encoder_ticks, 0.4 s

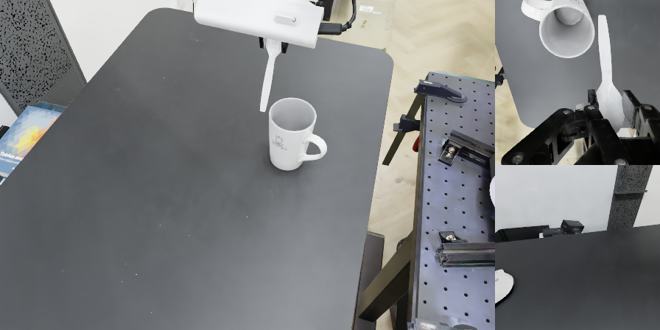R joints 10 -6 -8 -140 -27 130 112, 468 -49 263, 0 -33 -94, 100 -3 1, 30. Camera 370 436 620, 16 -56 -81, -96 -28 0
2162,1976,1958,461,1740,3522,3320,30

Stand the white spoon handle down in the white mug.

2118,2126,1918,531,2020,3642,3038,0
